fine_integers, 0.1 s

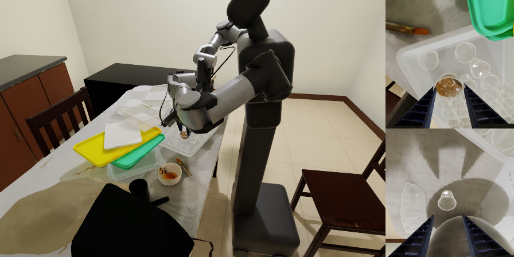R 262 -309 90, 2 -18 -98, 99 10 0, 55. L 314 89 87, 1 0 -100, 77 -63 1, 52. Camera 151 946 707, 12 -82 -56, -99 -14 0
26217,-30868,9009,20125,22325,-1810,5464,31374,8865,8662,28358,13437,104,5218

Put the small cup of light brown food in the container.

26133,-31260,6589,20118,22325,-1801,4958,31220,8952,6144,28380,13446,-3,4940
